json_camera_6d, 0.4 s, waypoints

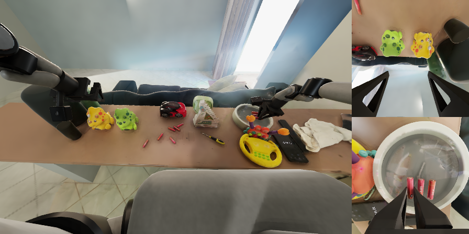R 459 2 608, -17 65 74, 17 -72 67, 14. L -328 -68 426, -2 28 96, -100 2 -3, 90. Base. Camera 491, 0 -69 -73
{"right": {"position": [0.459, 0.002, 0.608], "rotation": [-0.970, -0.241, -0.015, 0.168, -0.719, 0.675], "gripper": 0.014}, "left": {"position": [-0.328, -0.068, 0.426], "rotation": [0.026, 0.959, -0.281, -0.999, 0.019, -0.029], "gripper": 0.090}, "base": [0.000, 0.000, 0.000]}

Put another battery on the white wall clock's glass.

{"right": {"position": [0.462, 0.006, 0.609], "rotation": [-0.970, -0.241, -0.008, 0.172, -0.716, 0.677], "gripper": 0.025}, "left": {"position": [-0.328, -0.068, 0.426], "rotation": [0.026, 0.959, -0.281, -0.999, 0.019, -0.029], "gripper": 0.090}, "base": [0.000, 0.000, 0.000]}
